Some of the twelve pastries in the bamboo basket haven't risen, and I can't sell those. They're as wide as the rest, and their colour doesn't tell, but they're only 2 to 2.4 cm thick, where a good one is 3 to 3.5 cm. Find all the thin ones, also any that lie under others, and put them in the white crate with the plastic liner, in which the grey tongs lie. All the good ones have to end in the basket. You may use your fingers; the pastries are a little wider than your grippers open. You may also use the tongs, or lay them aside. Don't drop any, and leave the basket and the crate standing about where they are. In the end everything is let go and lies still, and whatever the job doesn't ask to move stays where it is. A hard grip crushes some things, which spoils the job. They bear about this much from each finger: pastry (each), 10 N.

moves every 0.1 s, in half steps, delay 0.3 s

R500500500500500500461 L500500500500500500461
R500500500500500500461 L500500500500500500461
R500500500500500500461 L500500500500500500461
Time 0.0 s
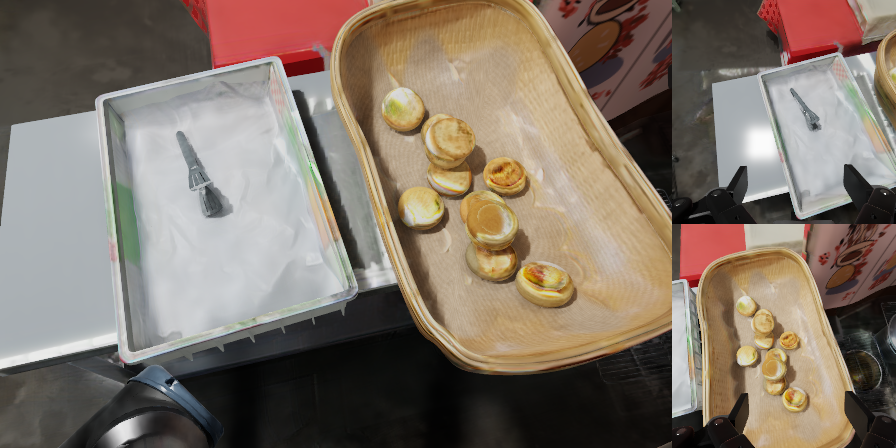C563 R587582331501588547600498503087 L406584328499589546600501501088

hold
R500500500500500500476 L500500500500500500474
R500500500500500500490 L500500500500500500488
hold
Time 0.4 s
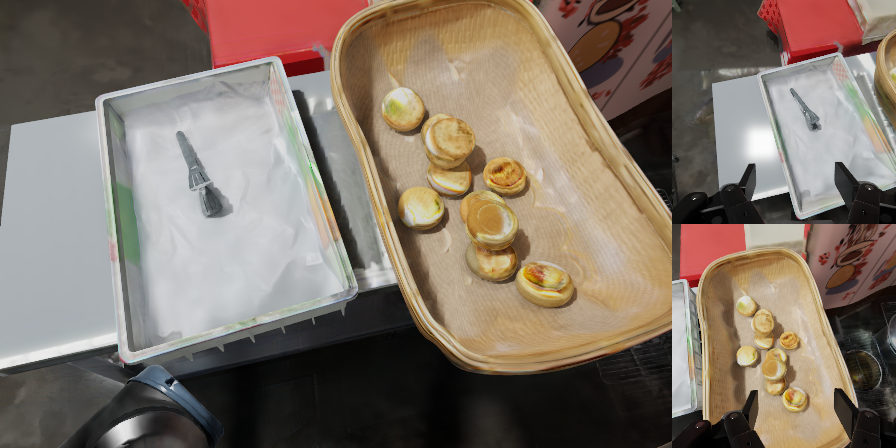C563 R587582331501588547600498503072 L406584328499589546600501501074

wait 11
R500502504498496499500
R498504511496492495500
R498508520495486492500
R497512528493480489500
R496516537489472487500
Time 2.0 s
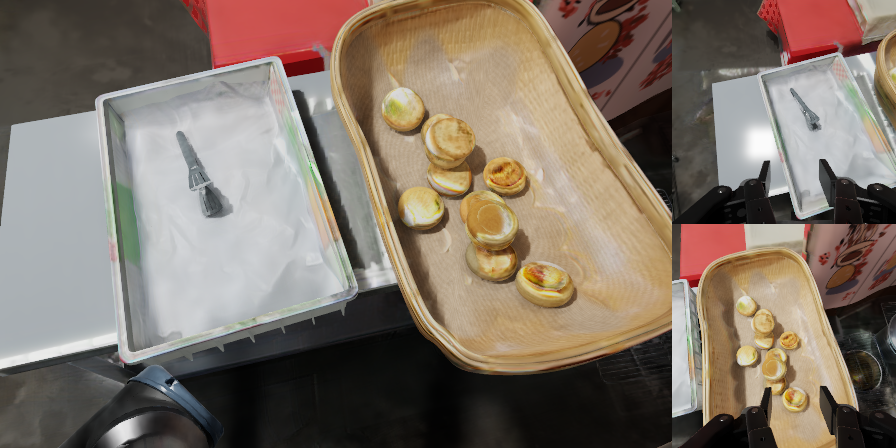C563 R587582331500588547600498504048 L406584328499589546600501501049

R496520546488466486500
R496526554487460483500
R497532561485456482500
R499538569483450481500
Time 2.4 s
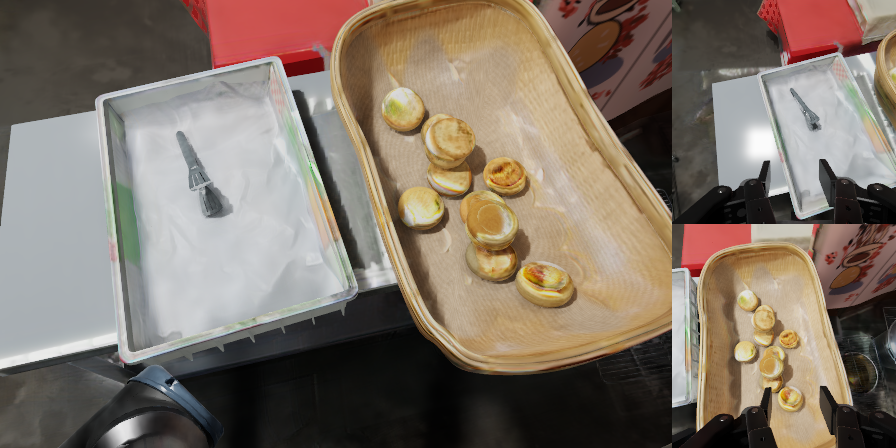C563 R587584334501590544599494511048 L406584328499589546600501501049

R502544575481446482500
R503552581481442482500
R507560586480438483500
R510568589479434485500
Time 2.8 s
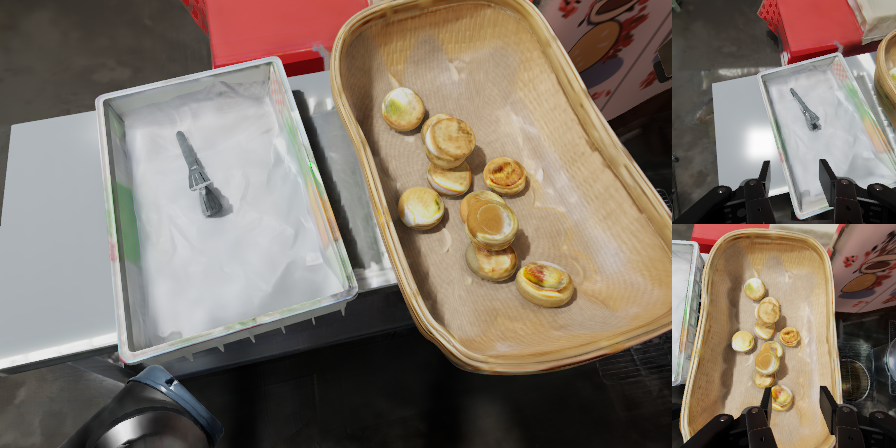C563 R586588341500592538595488530048 L406584328499589546600501501049

R515574593478432487500
R520582596478428489500
R525590596480428491500
R529596596481426493500
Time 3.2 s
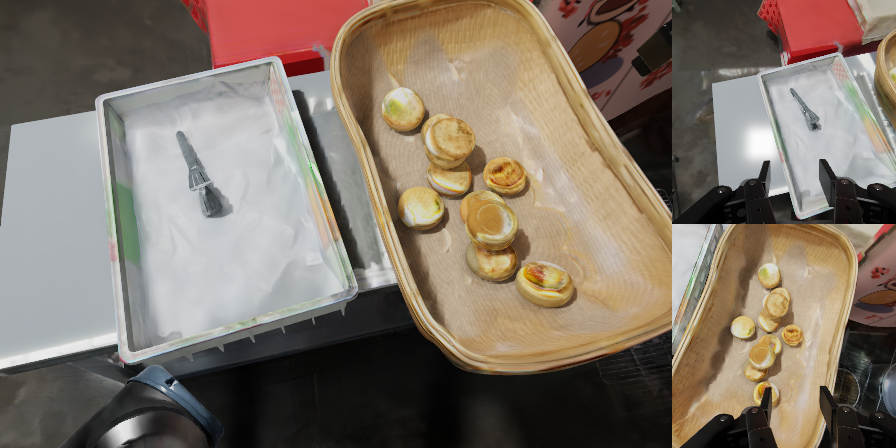C563 R587595351498596530583485554048 L406584328499589546600501501049

R533604594481426496500
R537608591482426499500
R541614587483428501500
R544618582486428504500
